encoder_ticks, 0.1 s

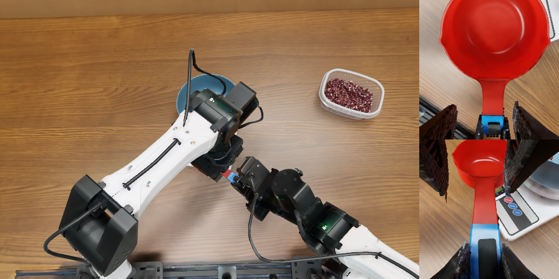R joints 43 55 18 -2 -8 -4, 201 -34 116, 50 63 -59, 78 -62 0, 18. L joints -42 104 88 -76 8 -94, 230 11 147, -12 -8 -99, 78 -62 -5, 45. Camera 26 31 913, 33 0 -94, -3 -100 -1
2536,2675,2248,2031,1961,2005,18,1572,3237,3051,1188,2141,977,45

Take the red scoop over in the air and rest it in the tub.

2533,2671,2247,2032,1963,2007,9,1571,3174,3052,1146,2108,975,45
